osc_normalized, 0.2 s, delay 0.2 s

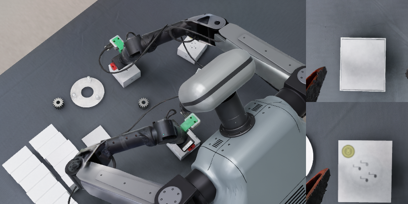R 591 -40 91, 42 -3 -91, -7 -100 0, 91. L 197 5 106, -2 -43 -90, -100 2 1, 91. Camera -81 399 1390, 32 -28 -90, -66 -75 0

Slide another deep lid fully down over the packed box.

[0.000, 0.000, 0.000, 0.000, 0.000, 0.000, -1.00, 0.029, 0.098, -0.010, 0.025, 0.043, 0.095, -1.00]
